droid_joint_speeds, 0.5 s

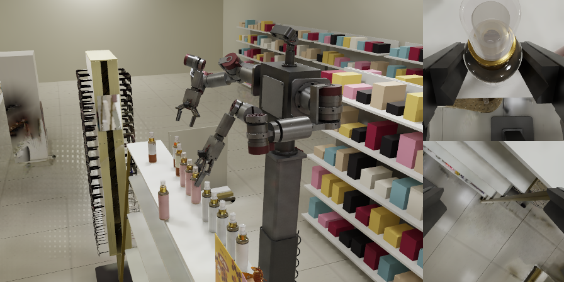R joints 136 -27 -86 -122 84 130 13, 323 -468 134, 32 1 -95, 60 -78 20, 82. L joints 1 71 6 -105 -58 88 -106, 468 186 101, 50 1 -87, 0 -100 -1, 40. Camera 942 1675 848, -32 -88 -34, -94 34 0

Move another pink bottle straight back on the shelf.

[0.00, 0.00, 0.00, 0.00, 0.00, 0.00, 0.00, 0.00, -0.09, -0.01, -0.06, 0.08, -0.11, 0.00, 0.12, 1.00]
